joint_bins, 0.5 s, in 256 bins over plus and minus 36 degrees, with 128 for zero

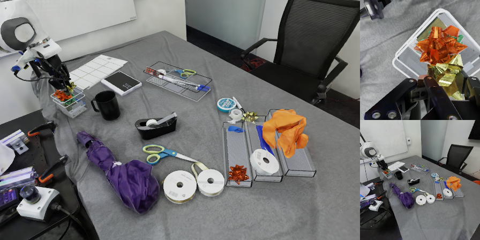R joints 15 -5 15 -165 -16 164 73, 314 183 115, 10 -5 -99, 49 87 1, 33. Camera 285 -726 614, 39 63 -68, 82 -57 -6

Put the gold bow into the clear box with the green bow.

128 128 128 127 129 128 127 144
